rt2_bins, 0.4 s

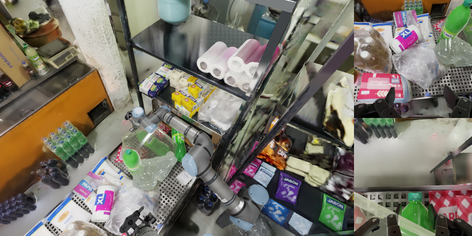R 942 -128 96, 27 1 -96, 2 -100 0, 51. L 374 313 418, 49 1 -87, -1 -100 -1, 88. Camera 178 274 1341, 38 -45 -81, -76 -65 0

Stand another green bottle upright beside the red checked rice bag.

0 131 128 117 128 128 128 107 128 128 128 128 128 128 0
